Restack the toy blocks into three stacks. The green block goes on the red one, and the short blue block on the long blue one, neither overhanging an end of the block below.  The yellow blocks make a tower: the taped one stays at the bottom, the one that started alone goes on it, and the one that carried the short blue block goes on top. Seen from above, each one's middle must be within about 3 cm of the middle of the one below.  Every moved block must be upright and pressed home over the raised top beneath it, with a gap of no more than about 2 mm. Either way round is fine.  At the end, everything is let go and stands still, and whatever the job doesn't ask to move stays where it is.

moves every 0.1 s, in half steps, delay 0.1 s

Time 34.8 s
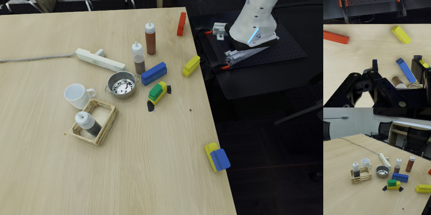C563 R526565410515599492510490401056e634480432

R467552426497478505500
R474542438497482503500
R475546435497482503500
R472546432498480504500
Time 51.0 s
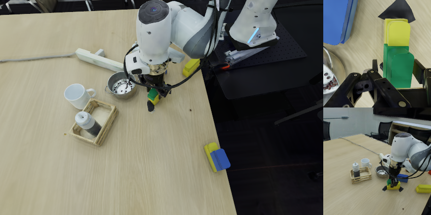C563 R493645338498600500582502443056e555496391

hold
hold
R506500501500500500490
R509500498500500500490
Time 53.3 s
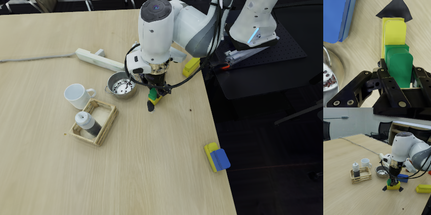C563 R494643337497600500582502443032e556495392

R507474505
R509480505
R509486505
R508486504
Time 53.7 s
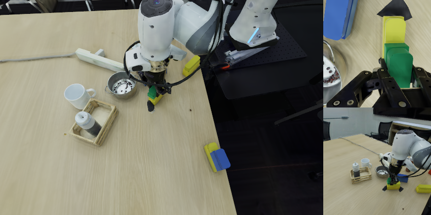C563 R494641337497600500582503443031e558494393

R508486504
R507486502
R504488499
R503494500
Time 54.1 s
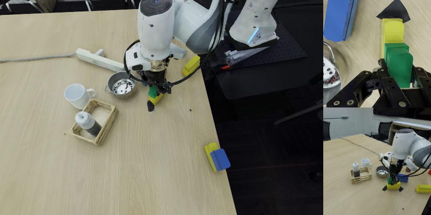C563 R494639337498600501582502443031e558493393

hold
hold
R498504501
R497504500
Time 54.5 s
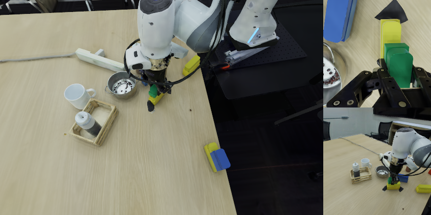C563 R495639337498600501581502442031e559493393

R497502500
R497502500
R497502500
R497502500
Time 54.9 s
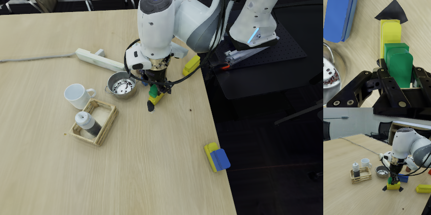C563 R495639337498600501582502443031e559493393

R497502500
R497502497
R497502497
R497502497
R504484517500496500490
R511466538500494500490
R518460566500492500490
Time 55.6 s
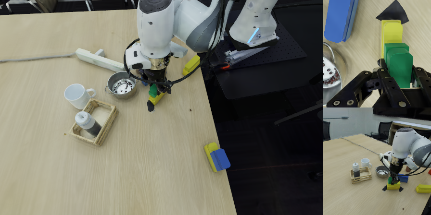C563 R495639339499600500583501444031e559492395

R528458589500492500490
R535462601500492500490
R530470577498494501490
R532478572500494503490
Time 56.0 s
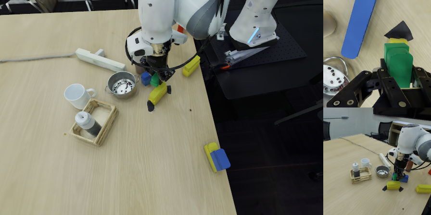C563 R497635351500600501585500447031e563487400

R532484572500492503490
R532488582498492501490
R524488563497494503490
R524486569498494504490
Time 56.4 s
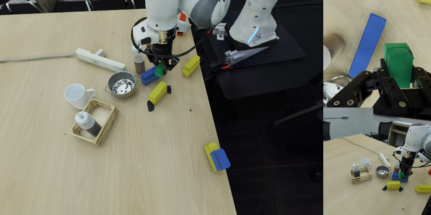C563 R501634362501600501587500451031e567484405

R525484573498494504490
R530484582498492504490
R523482564498494504490
R522482567498494504490
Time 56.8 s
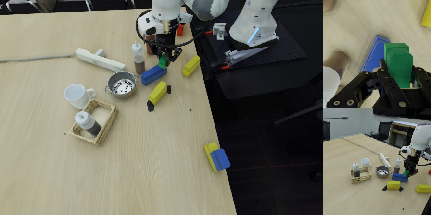C563 R505634374501600501589499454031e570481409

R523482572498492504490
R526482580498492504490
R520484564498494504490
R521482569499494506490
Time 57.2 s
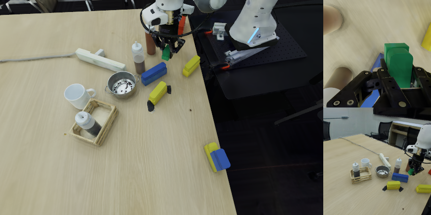C563 R508634384502600500590498457031e573479413

R521482571501494504490
R524482584501492504490
R517482567499494506490
R515482571499494506490
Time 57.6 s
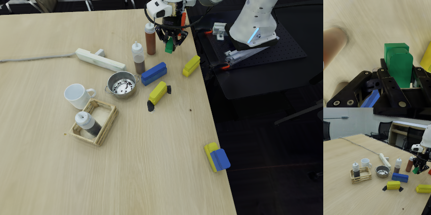C563 R512634395502600500592498461031e577478416

R518482574498494504490
R521482584498492504490
R514482567499494506490
R515482571499494506490
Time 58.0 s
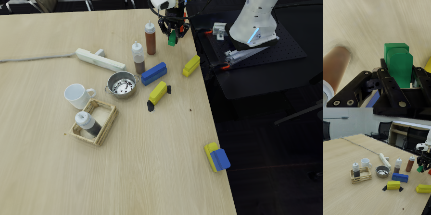C563 R515634406503600500593497464031e580476419

R518480574499494506490
R521482584499492506490
R514482567499494506490
R515482568499494506490
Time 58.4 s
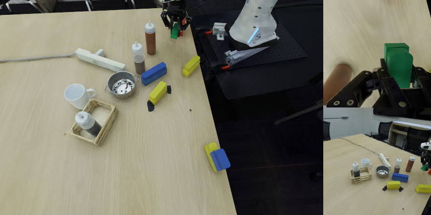C563 R518634418504600500595497468031e583476421

R517482570499494506490
R520482583501492504490
R514482567501494504490
R515482571502494506490
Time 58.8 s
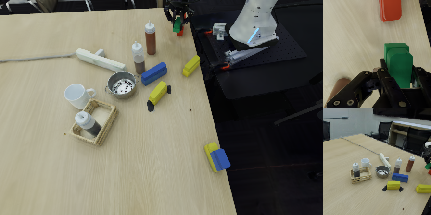C563 R521633428504600499596496471031e585475424

R518484574502492506490
R521486587501490504490
R515486568502492506490
R514492569504490505490
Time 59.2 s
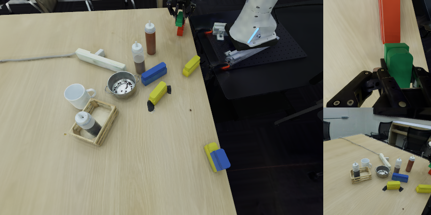C563 R524633439504600498596496473031e587475426

R513498565504490505490
R513502565504490505490
R509502555503492503490
R504510546503494503490
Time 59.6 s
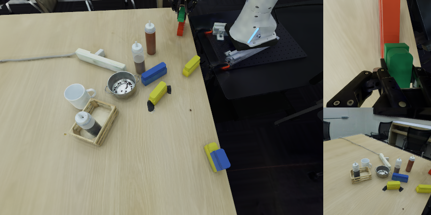C563 R527634447503600498597497477031e587475428

R502518537504494502490
R500524534504494502490
R500528531
R499528530
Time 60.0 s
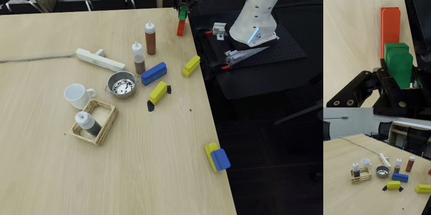C563 R528635451502600499598497480031e586475430

R498528525
R494528521
R491528521
R489526517
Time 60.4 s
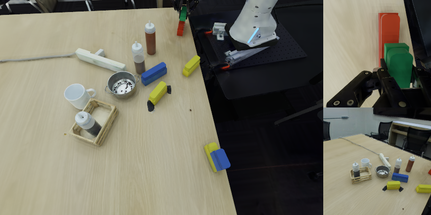C563 R529638453502600499598497480031e582476430

R487522516
R485516513
R482512513
R482508513
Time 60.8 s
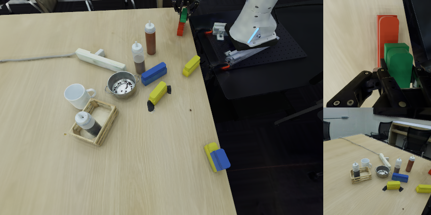C563 R530640453503600499598497480031e580477430

R482506513
R482506513
R483508511
R489508509
